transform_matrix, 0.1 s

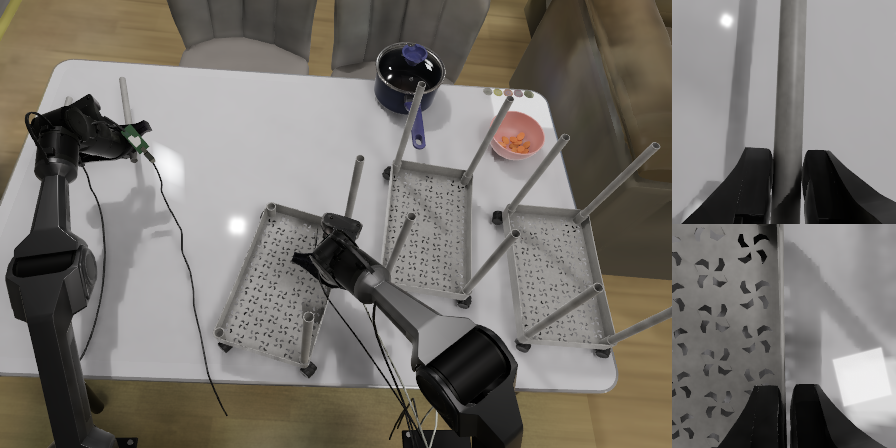R 357 -50 61, 23 -5 -97, -23 -97 -1, 2. L 590 378 88, 49 -14 -86, 36 -86 35, 13. Camera -3 -2 919, 48 -4 -88, 5 -100 8
right matrix: 0.945 -0.230 0.234 0.357 -0.225 -0.973 -0.050 -0.050 0.239 -0.005 -0.971 0.061; gripper: 0.002
left matrix: 0.794 0.361 0.489 0.590 0.482 -0.864 -0.144 0.378 0.370 0.350 -0.860 0.088; gripper: 0.013

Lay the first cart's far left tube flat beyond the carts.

right matrix: 0.950 -0.231 0.208 0.354 -0.219 -0.973 -0.076 -0.053 0.220 0.027 -0.975 0.056; gripper: 0.000
left matrix: 0.812 0.256 0.524 0.598 0.318 -0.948 -0.029 0.412 0.489 0.190 -0.851 0.081; gripper: 0.000
